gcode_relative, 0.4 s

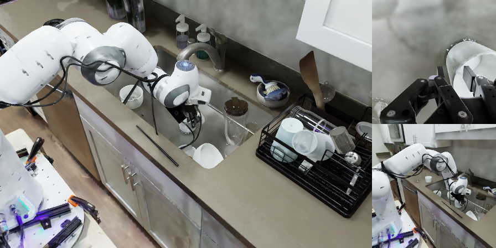R 702 -16 -128, 14 6 -99, 16 98 8, 34. Camera 17 -743 887, 47 52 -72, 73 -68 -1

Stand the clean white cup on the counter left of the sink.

G91 G1 X-0.1 Y0.1 Z-0.7 A0.0 B0.0 C0.0 S30.2
